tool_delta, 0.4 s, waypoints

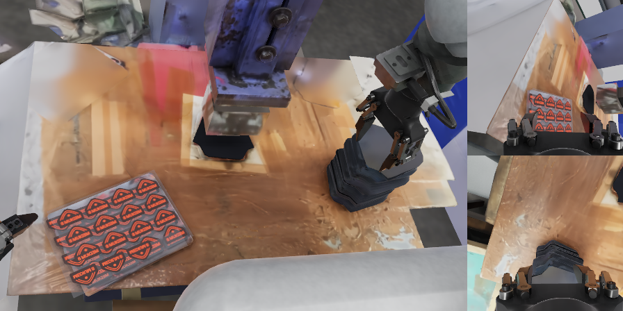R 355 552 423, 15 99 7, -49 1 87, 61. L -126 600 255, 44 51 73, 47 -83 30, 65. Camera 714, 20 81 56, 97 -24 0

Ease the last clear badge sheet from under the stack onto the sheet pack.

R499503492499500500499 L505503497501501501506
